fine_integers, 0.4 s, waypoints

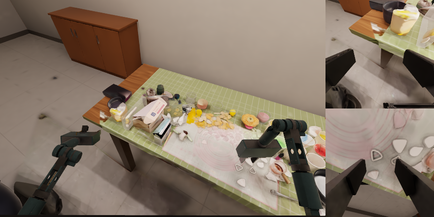R 447 -417 92, 0 0 -100, 1 -100 0, 49. L 608 404 93, 76 0 -65, 0 -100 -1, 80. Base. Camera 105 0 824, 69 0 -73, 0 -100 0
44685,-41719,9198,31387,208,67,4873,60794,40395,9293,-28507,104,-13019,7992,0,0,0

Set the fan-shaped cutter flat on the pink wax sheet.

44499,-40569,3051,31370,910,5,4691,60797,40390,9294,-28498,103,-13015,7910,-2,1,-2
